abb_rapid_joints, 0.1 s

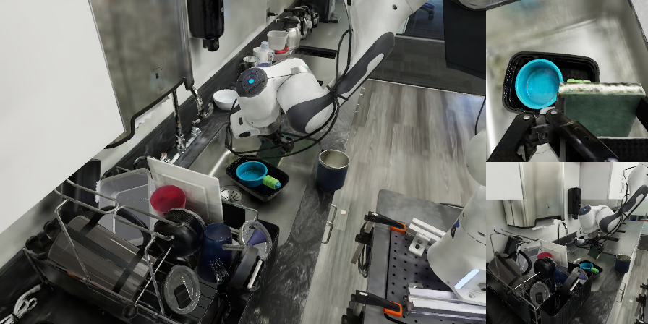R joints -59 31 53 -125 -73 119 -34, 522 -182 114, -2 -53 -85, -96 23 -12, 72. Camera 308 590 705, 29 -71 -63, -92 -38 0
MoveAbsJ [-59.4,31.3,53.1,-124.9,-73.0,119.3,-34.0], vmax, fine, tool0;
g_MoveTo 71.7;

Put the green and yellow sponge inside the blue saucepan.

MoveAbsJ [-56.2,36.5,48.6,-119.0,-76.9,119.2,-40.7], vmax, fine, tool0;
g_MoveTo 31.5;
